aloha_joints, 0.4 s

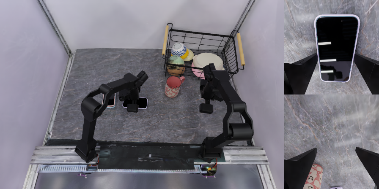R joints -61 88 66 -68 0 100, 262 -305 107, 1 -1 -100, -98 18 -1, 86. L joints 14 120 84 -54 0 -122, 309 72 16, 0 0 -100, 100 -9 0, 73. Camera -165 3 949, 49 2 -87, 1 -100 -2
[0.250, 2.091, 1.473, -0.947, 0.002, -2.129, 0.85, -1.072, 1.528, 1.154, -1.185, 0.006, 1.752, 1.00]

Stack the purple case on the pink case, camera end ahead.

[0.253, 2.061, 1.520, -1.020, 0.002, -2.117, 0.77, -1.072, 1.528, 1.154, -1.185, 0.006, 1.752, 1.00]
